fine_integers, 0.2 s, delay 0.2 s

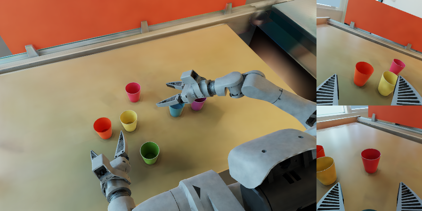R 550 -31 113, 55 63 -54, 76 -66 0, 118. L 357 263 169, 93 1 -37, 13 -94 31, 119. Camera -57 209 903, 56 -20 -80, -34 -94 0
54960,-3129,11281,-22382,-10242,-12188,11838,35653,26316,16930,24156,4322,16467,11897

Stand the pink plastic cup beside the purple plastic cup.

61822,4703,12443,-23537,-8349,-13059,12000,35653,26316,16930,24156,4322,16467,11888
